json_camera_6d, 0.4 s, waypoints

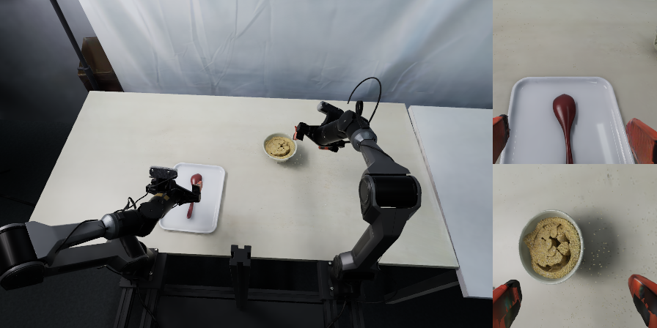R 210 -78 970, -32 11 94, 92 29 27, 98. L -196 58 908, 22 -34 91, 97 14 -18, 99. Camera 931, 1 -53 -85
{"right": {"position": [0.210, -0.078, 0.970], "rotation": [0.247, -0.949, 0.198, 0.916, 0.295, 0.271], "gripper": 0.098}, "left": {"position": [-0.196, 0.058, 0.908], "rotation": [0.067, -0.929, -0.364, 0.974, 0.141, -0.180], "gripper": 0.099}}

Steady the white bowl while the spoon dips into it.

{"done": true}
